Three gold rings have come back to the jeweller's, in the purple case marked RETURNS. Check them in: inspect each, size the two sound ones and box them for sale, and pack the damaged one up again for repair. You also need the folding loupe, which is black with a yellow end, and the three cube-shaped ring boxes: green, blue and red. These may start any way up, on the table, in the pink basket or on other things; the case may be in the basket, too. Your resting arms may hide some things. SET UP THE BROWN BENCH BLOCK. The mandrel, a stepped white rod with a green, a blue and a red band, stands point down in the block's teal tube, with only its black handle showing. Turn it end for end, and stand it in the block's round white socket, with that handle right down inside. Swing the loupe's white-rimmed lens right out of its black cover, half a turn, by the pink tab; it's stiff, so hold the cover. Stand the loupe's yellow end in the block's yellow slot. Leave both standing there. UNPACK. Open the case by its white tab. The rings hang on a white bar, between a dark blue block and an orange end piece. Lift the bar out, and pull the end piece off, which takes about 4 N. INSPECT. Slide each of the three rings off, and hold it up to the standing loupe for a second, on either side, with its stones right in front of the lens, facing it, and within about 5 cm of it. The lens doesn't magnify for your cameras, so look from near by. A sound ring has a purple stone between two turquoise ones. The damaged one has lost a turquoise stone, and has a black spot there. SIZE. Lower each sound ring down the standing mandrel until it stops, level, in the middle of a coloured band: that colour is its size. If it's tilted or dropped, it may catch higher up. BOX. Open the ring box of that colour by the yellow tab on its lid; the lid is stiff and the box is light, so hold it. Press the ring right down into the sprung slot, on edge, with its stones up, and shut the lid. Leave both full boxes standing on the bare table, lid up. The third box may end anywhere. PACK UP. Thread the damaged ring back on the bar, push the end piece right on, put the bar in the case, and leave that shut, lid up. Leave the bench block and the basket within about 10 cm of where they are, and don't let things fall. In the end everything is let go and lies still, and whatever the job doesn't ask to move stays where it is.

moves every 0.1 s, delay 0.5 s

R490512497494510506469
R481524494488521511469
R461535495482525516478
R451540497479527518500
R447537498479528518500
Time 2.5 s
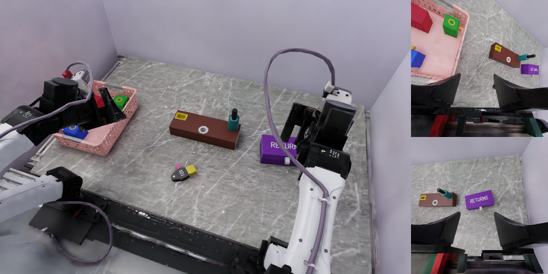C552 R566642365520548585595513470089 L429657393534554577590458490088

R446532500480528517500
R445530501480528516500
R443530502480527516500
R441531502479526516500
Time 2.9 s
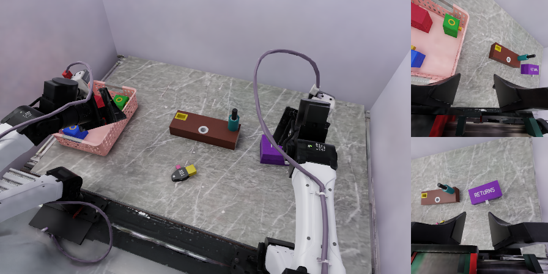C552 R555650366520561576591518461058 L429657393534554577590458490088

R440532501478525516500
R438531500478525516500
R434531499477523518500
R434531499477521517500
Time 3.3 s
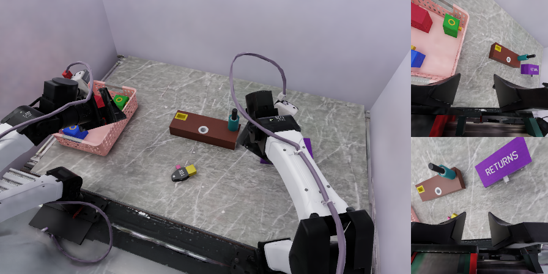C552 R534663367519581555580520443058 L429657393534554577590458490088

R435531500477519516500
R442529501479516513500
R448526500481514511500
R466514497486510508500
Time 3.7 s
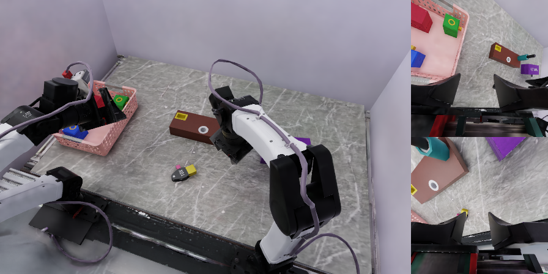C552 R514675370515594532564515425058 L429657393534554577590458490088

R482504494491507504500
R495496492494505502500
R499493493496503500500
R500494493496502500500
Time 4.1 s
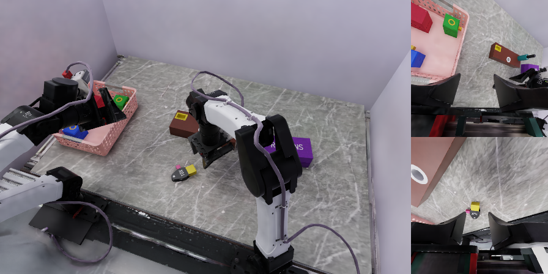C552 R497685373505599514552509415058 L429657393534554577590458490088

R500494494497502500500
R500495495
R501497496
R500498497
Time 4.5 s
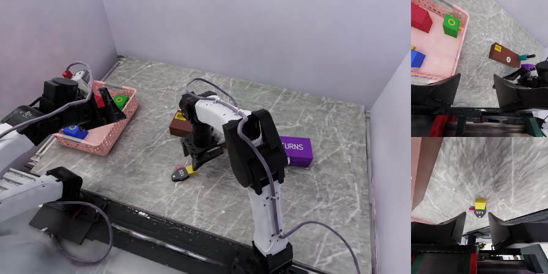C552 R489691373499600504545504411058 L429657393534554577590458490088

hold
hold
hold
hold
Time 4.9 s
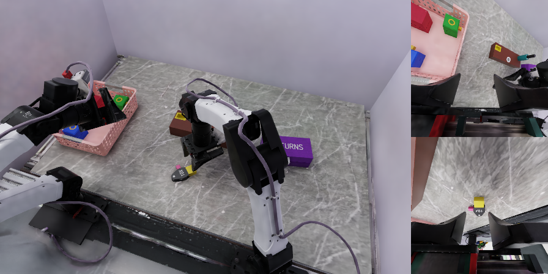C552 R489690372499600502543502410058 L429657393534554577590458490088

R498508502
R498516503502500501500
R497521504
R498522503
R499521502
R500522500
R502524498
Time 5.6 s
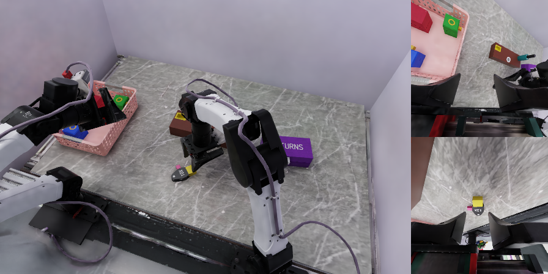C552 R489689372499600501543501410058 L429657393534554577590458490088

R502524497
R502523497498500499500
R502522497
R502522497497500498500
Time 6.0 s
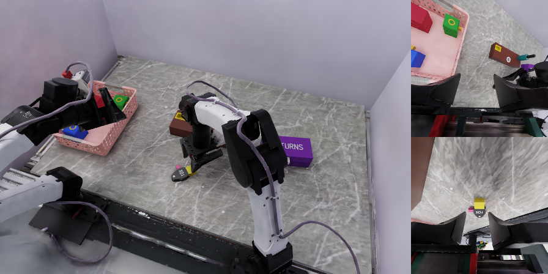C552 R488692373498600503543504410058 L429657393534554577590458490088

R502520497
R502517497
R502514498
R501511498
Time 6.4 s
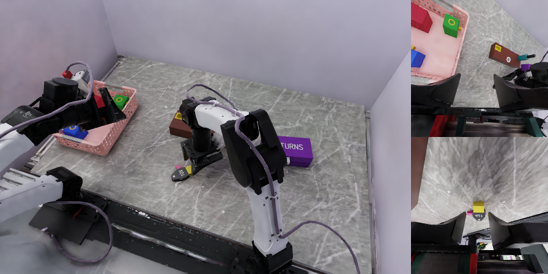C552 R488695372498600503543504410058 L429657393534554577590458490088

R502511498
R502511498
R502511498
R502509497
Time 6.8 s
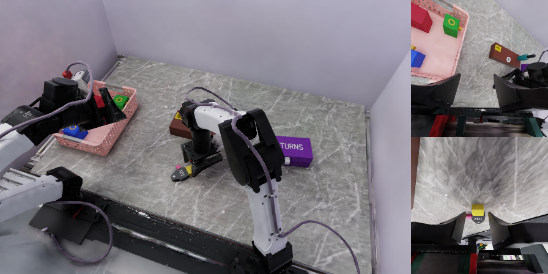C552 R488698372499600502543502410058 L429657393534554577590458490088

R501505499
hold
hold
hold
hold
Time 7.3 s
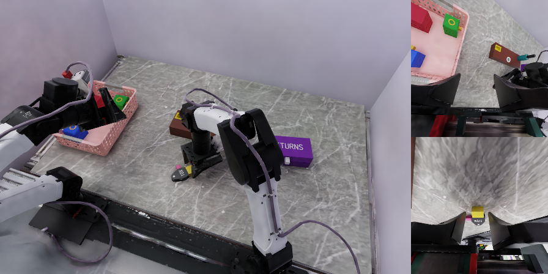C552 R488700372499600501543501410058 L429657393534554577590458490088

hold
hold
R501499500501500500460
R501499500501500500460
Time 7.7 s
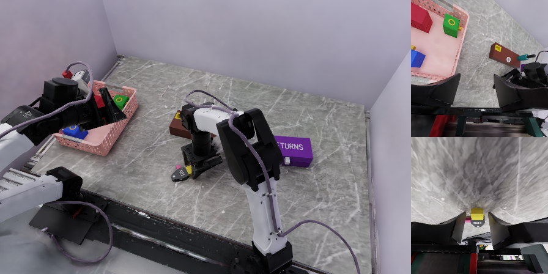C552 R488701372499600501543501410058 L429657393534554577590458490088

R501499500501500500460
R501499500500500500471
R501499499500500500471
R501499500500500500471
hold
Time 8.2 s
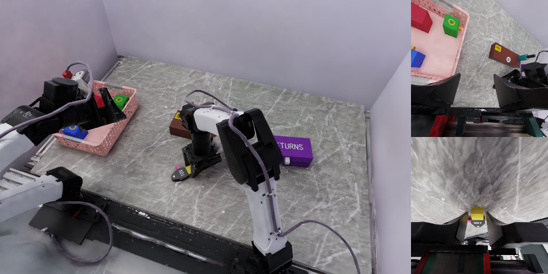C552 R488701372499600501543501410047 L429657393534554577590458490088

hold
hold
hold
R503484497499500500490 L521482503506506488460
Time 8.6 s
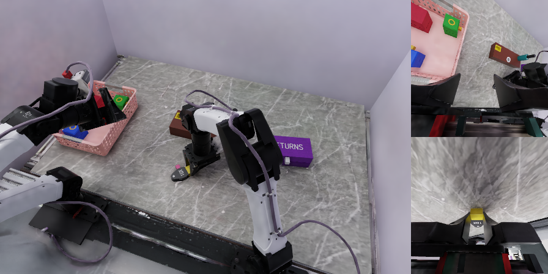C552 R488701372499600501543501410030 L429657393534554577590458490088

R505470494497501499490 L541463505512511476460
R503452498501502503490 L560444506518517465468
R498434504506504507490 L571430505523521458495
R495416512514508515490 L571432503522521458500
R495405516519511521490 L569438500521521461500
R495403523520513525490 L561452500517519467500
R493406528521513526490 L554461500514516472500
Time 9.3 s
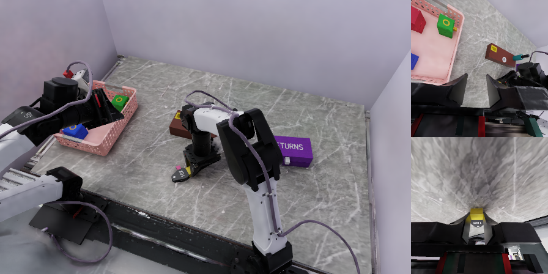C552 R489700370500600498543498410030 L434654393541549577586451486049

R486416539519511526490 L535466500511511479500
R479423550520510526490 L520466499510507484500
R473429561520508525490 L508467498509504488500
R471434566520507523490 L504471497509502491500
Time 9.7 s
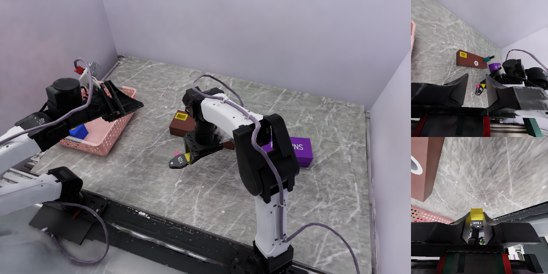C552 R489679373490599511537514408030 L453643394567520572560429463046

R472447562517506520490 L502479497507502493500
R475459556514504517490 L502483497506502495500
R483473537509502513490 L501486497504502496500
R489478525507501510490 L501492497503501498500
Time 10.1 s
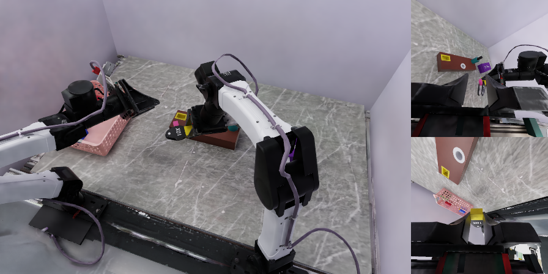C552 R488657383474591531520536409030 L464640395575507565546423456046

R493481515506500507490 L500497498
R493482512506500506490 L500500499
R493482512506499506490 L500502500
R493482512506499506490 L500504501
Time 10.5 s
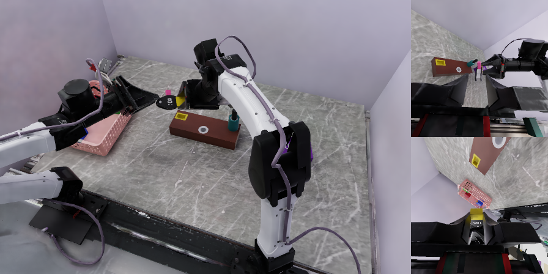C552 R481644398464582545508551414030 L464635395576500565541423451046

R494484510505499505490 L500504501
R496491507503499503490 L500504501
R498498504 L500503501
R500502501 L500503501
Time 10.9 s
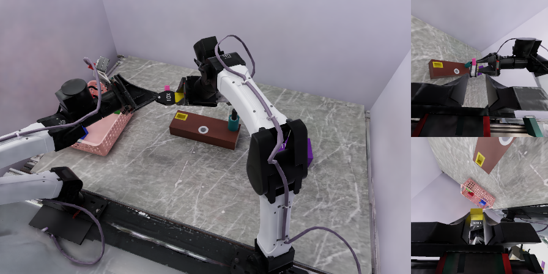C552 R481643401462580546506552415030 L465633394577497564539423449046

R501502500 L500503501
L500502501
L500502501
L500502501
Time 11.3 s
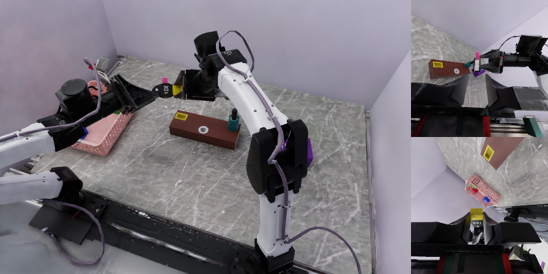C552 R479639403458576550504556417030 L465633394577497564539423449046

L500502501
hold
hold
hold
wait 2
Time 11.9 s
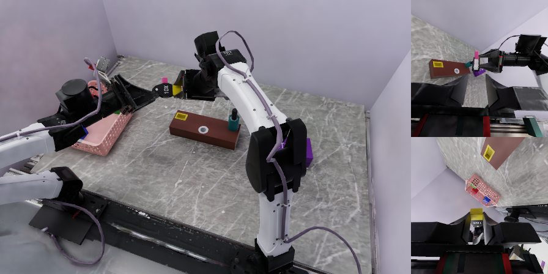C552 R479639404458576549504556417030 L465634394577497564539423449046

L505498506501499498500
L509495511502499497500
L512492514503498495500
L510489512503498495500
L509484509504498494500
L506479507505499494500
L507480508504499494500
L508483508503499495500
L508481508503499495500
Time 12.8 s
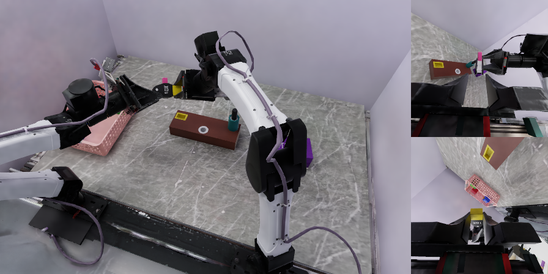C552 R479639404458576549504556417030 L467636396577499564540423450046

L508479508503499495500
L506479508503499495500
L504478506503499495500
L502478505503499495500
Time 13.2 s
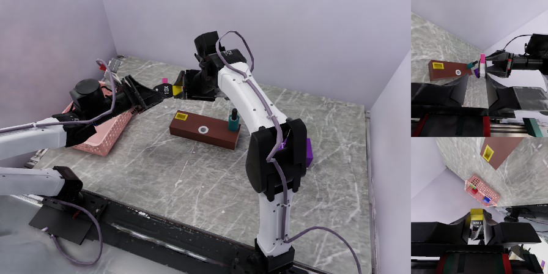C552 R479639403458576549504555417030 L470639398577500564541423451046

L502479504503499495500
L502479504503499495500
L501479504503499495500
L501480503503499495500
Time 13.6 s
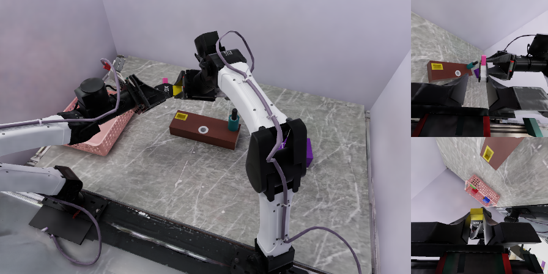C552 R479639404458576549504555417030 L472639400577500564541423451046

L500486502502499496500
L500493501
hold
hold
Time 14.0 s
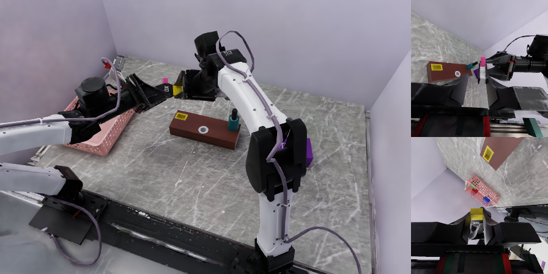C552 R479639404458576549504555417030 L472639400577500564541423451046

hold
hold
L500500499500500500460
L500500499501500500460
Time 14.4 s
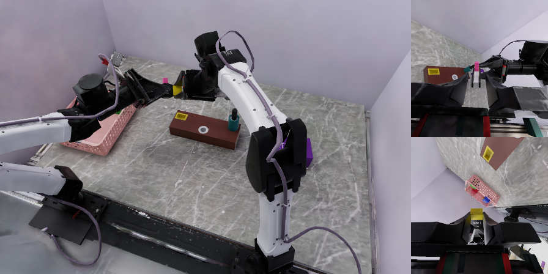C552 R479639404458576549504555417030 L472634401576495565538423449046

L500500499501501500466
L500499499500501500483
L500500498500501500483
L500500499500500500483
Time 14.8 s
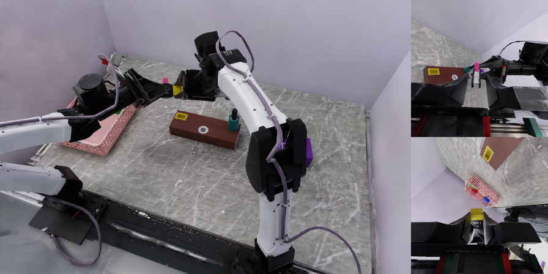C552 R479639404458576549504555417030 L472634401576495565538422450040

hold
hold
hold
hold
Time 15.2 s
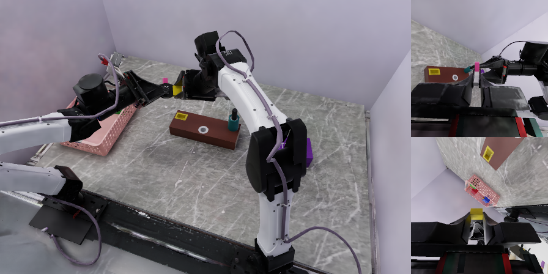C552 R479639404458576549504556417030 L472634401576495565539423450018

R499500500500500501522
R499500500500501501522
R500500500500501501521
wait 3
R500502499
R508493493501500496500
R516483487502499493500
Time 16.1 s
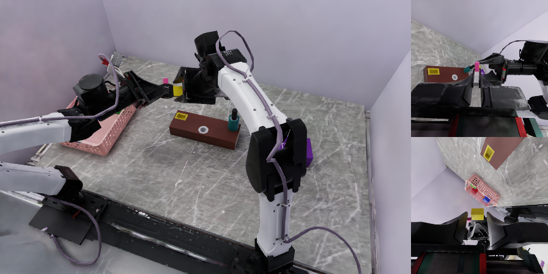C552 R479639404458576549504556417050 L472634401576495565538423449018

R519490485512498480500 L500514492505513511490
R520497485521497468500 L501527483510526521490
R516513485527496459500 L495538481514535530490
R509527485528495455500 L490543482517540535490
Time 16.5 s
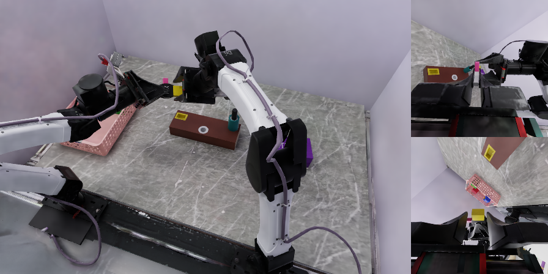C552 R479639404458576550503556417050 L472634401576495565538423449018

R505535491529495453500 L490544485517542537490
R506536498529496453500 L489546487517542537490
R503530505531496453500 L490547490515542537490
R499524510532497454500 L490548493514541537490
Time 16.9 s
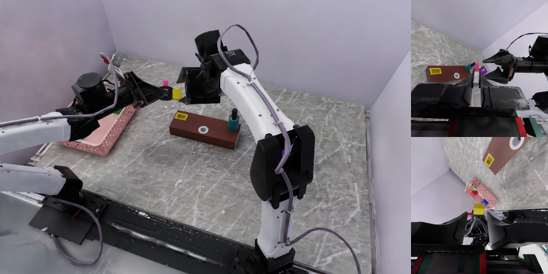C552 R482636401464576554509561421050 L472635400580497560539426445018

R493519516533497455500 L492547498513541537490
R488519520533497455500 L494546501512541537490
R482524527532498454500 L498545506511541537490
R479533530530499452500 L501544509509541538490
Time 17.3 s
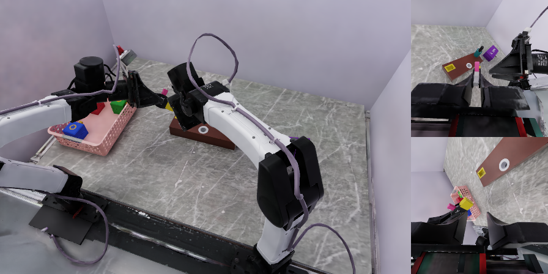C552 R479650390489571570547565441050 L468645401593521531538454420018

R477542529526499452500 L507543513509540538490
R477544526524499454500 L508541518509539539490
R480543521520499460500 L509542518508534534490
R483541517517499465500 L510541517507530530490
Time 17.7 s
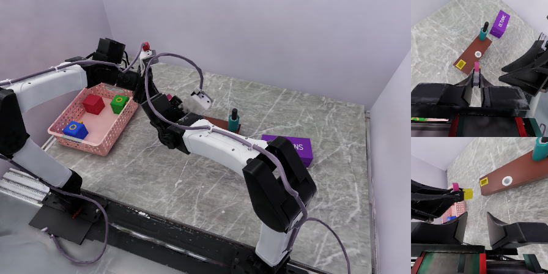C552 R473658390503549587576556466050 L468654407587549507520480404018

R493523511512501476500 L502542504501519521490
R499505508509503486500 L498541496497511513490
R502490506507504494500 L490531488494505508490
R502488505506505498500 L490521487494503505490
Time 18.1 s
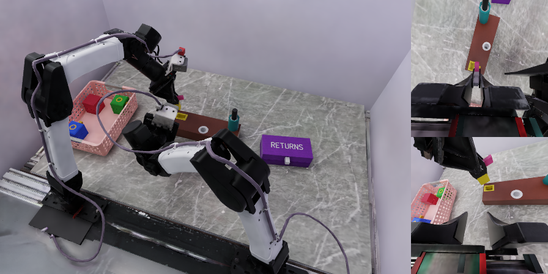C552 R463672396510527596594529482050 L475661417569572492492496400018

R502495503503504498500 L492515489494502504490
R502498502502504498500 L494512490495502503490
R502502501501503498500 L494510490495502503490
R502506500499502497500 L494510490495502503490
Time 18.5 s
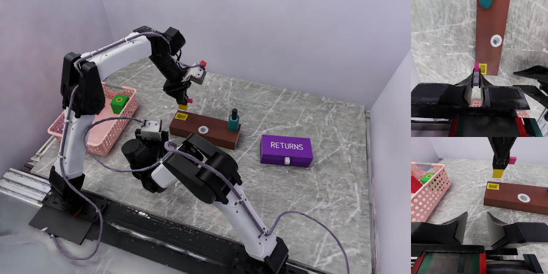C552 R459685399510513599599502489050 L482671425551585487471503404018

R501510499498501497500 L494510490495502503490
R500509498 L495509491495501502490
R499506499 L496507492495501502490
R499504499 L497504494496500501490
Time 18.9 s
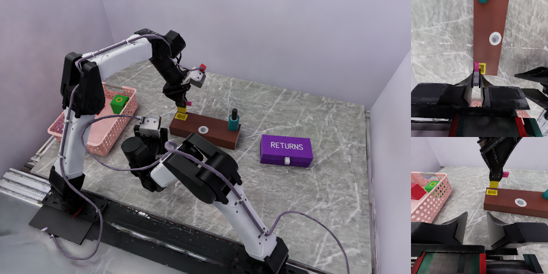C552 R459680400513508599599504487050 L481673425550586486470502405018

R500502499 L499502496
L500502498
L502501498
L502501499
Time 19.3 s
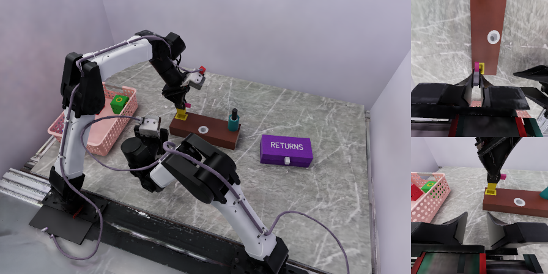C552 R459682400515508599599502485050 L480675424548586484469500405018

L502500499
hold
hold
hold
